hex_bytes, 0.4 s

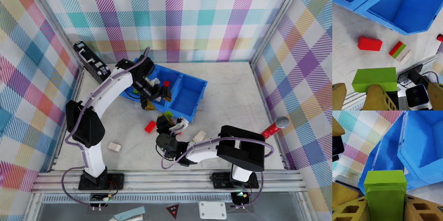R -14 708 372, -13 14 98, 58 81 -3, 31. L -32 660 414, 57 81 -16, 82 -56 11, 85. Camera 852, -1 87 50, 100 1 0

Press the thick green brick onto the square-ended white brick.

9499966E64DC6187C6FFF8607C78218758F4728197
